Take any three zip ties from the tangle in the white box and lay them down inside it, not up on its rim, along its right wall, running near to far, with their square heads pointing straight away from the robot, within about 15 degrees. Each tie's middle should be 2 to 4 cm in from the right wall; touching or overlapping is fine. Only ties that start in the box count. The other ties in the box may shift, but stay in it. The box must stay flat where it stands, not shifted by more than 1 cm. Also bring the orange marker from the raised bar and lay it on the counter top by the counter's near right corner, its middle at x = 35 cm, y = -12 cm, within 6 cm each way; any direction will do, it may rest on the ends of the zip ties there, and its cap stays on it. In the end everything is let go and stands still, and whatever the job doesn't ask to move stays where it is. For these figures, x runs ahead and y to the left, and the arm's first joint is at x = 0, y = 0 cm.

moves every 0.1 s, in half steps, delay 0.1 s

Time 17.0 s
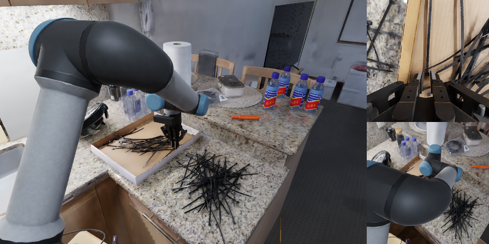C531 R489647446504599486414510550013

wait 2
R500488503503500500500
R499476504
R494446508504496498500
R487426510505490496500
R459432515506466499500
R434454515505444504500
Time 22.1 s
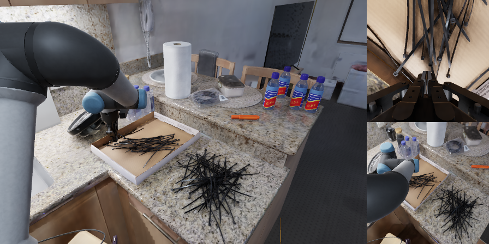C531 R418644455500600500504500400001

R500420503
R500500500
R500500500
hold
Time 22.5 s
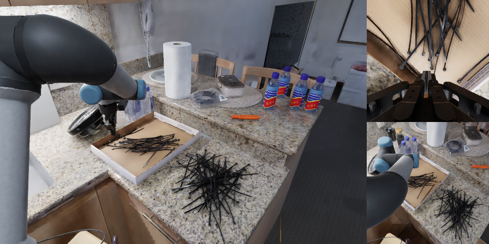C531 R418638455500600500504500400001

R500472503
R500492503
R500492503
R499494502
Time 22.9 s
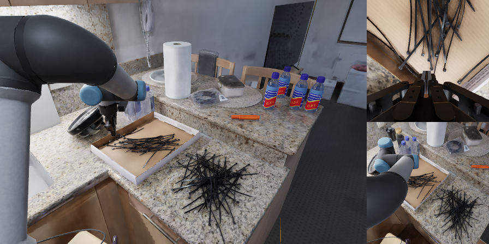C531 R418637455500600500504500400001

R500496500
hold
hold
hold
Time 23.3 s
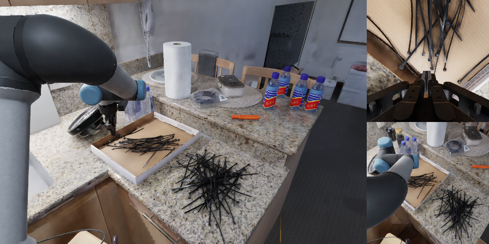C531 R418636455500600500504500400001

hold
R499504492497502500514
R498510483497506500512
R497526460497512500512
R497538443500518500500
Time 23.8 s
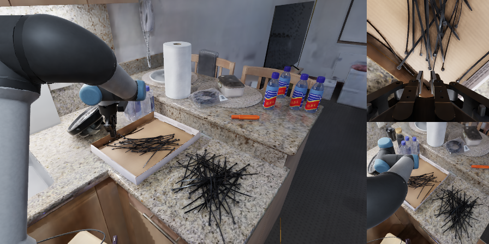C531 R418637453500600499502499400014

R497552448500516500500
R496556465500512500500
R496548485
R497540490
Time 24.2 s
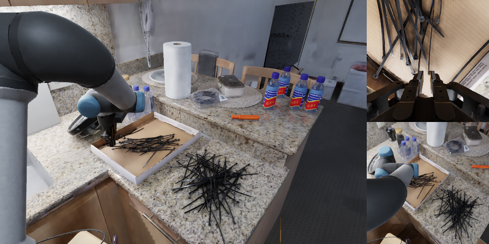C531 R418645446500600500493500400013

R498524496
R498516496
R498508496
R498508496
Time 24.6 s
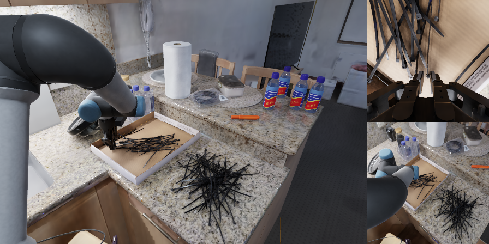C531 R418648446500600500493500400013

R500506497
R498504499
hold
hold
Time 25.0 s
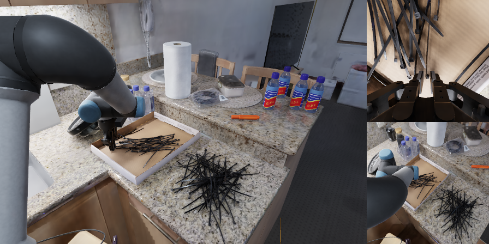C531 R418649445500600499493499400013

hold
hold
R500502500
R500504500
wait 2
R500500500500500500487
R500498500500500500487
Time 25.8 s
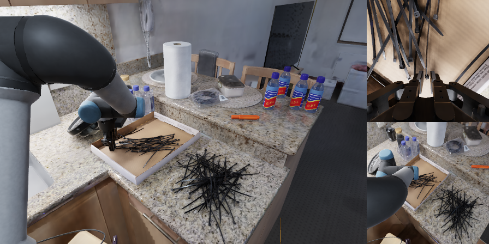C531 R418650445500600499493499400013

R500498500500500500488
R500498500500500500494
R500484500500500500494
R500470500500500500494
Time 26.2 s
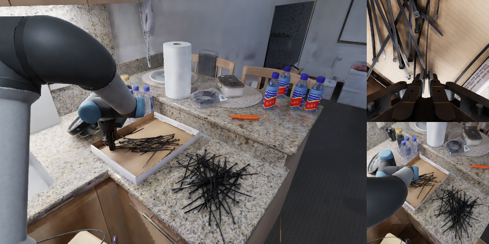C531 R418649445500600499493499400006

R502440501
R500418503
R501420506
R499438504
